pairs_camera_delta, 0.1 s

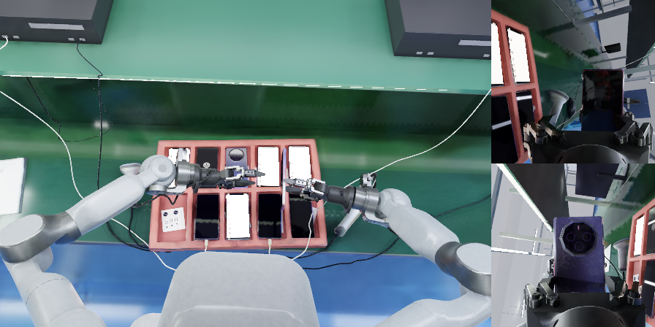R 110 59 1161, -98 -20 6, 0 31 95, 77. L 36 44 1180, 96 4 29, 29 -31 -91, 88. Camera 1314, 1 -47 -88

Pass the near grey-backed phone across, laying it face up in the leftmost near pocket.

R: position x=+0 y=+0 z=+0 rotation rx=+0.0 ry=+0.1 rz=+0.0 grip=-41 | L: position x=+14 y=-7 z=-4 rotation rx=+0.5 ry=+7.9 rz=-3.0 grip=+1
